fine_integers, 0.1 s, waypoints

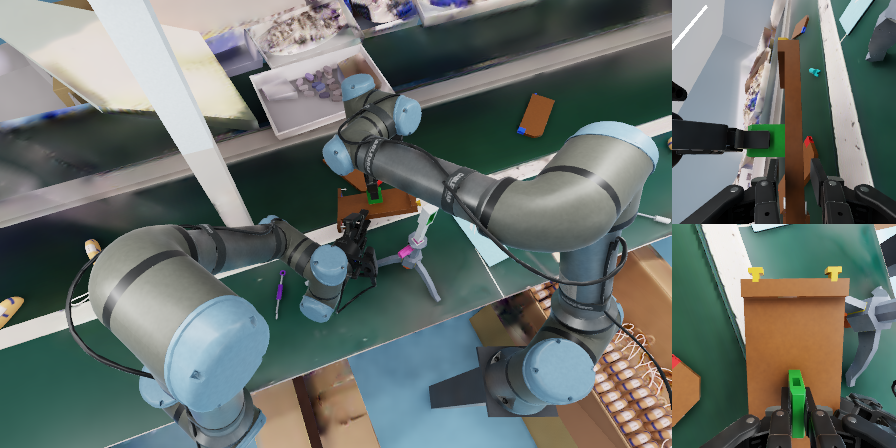R 473 -55 130, -35 -19 -92, -94 1 35, 14. L 410 -28 104, 87 -43 -24, -35 -19 -92, 33. Camera -80 39 1008, 46 1 -89, -1 -100 -2
47259,-5526,12953,19639,-19237,-1672,1357,40964,-2763,10370,-14311,16192,-15650,3334

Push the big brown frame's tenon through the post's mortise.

47273,-5516,12955,19628,-19274,-1671,12,41192,-2838,10352,-14242,16172,-15656,3314
